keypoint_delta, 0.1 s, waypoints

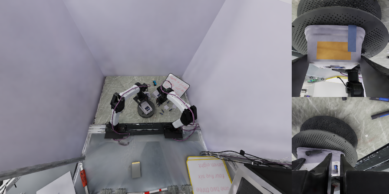R 156 827 399, -3 99 15, 59 14 -79, 13. L 1 854 409, 11 98 -15, 77 1 63, 85. Camera 972, 3 87 50, 100 -3 0

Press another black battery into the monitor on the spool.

R591518555508502496521498494 L496527504451504471516496522
